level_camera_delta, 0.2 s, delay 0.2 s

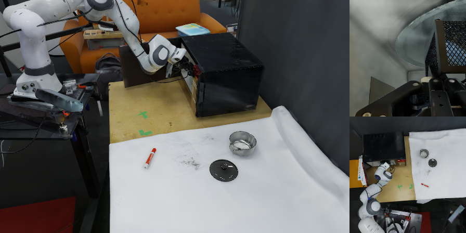R 144 766 1368, 76 65 -1, 2 -1 100, 3. Camera 899, 0 62 79, 100 0 0

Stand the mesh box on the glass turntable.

R504516503499501501497
